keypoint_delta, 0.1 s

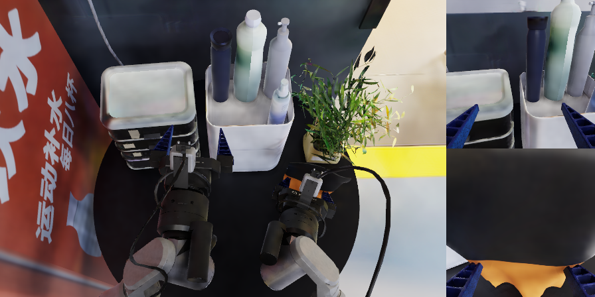R 217 940 298, 29 51 81, 94 0 -34, 89. L -60 712 342, 8 10 99, 100 -1 -8, 103. Camera 1059, 0 92 39, 100 0 0

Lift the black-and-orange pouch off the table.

R500495501539498487462499515 L500500500505499500496500501
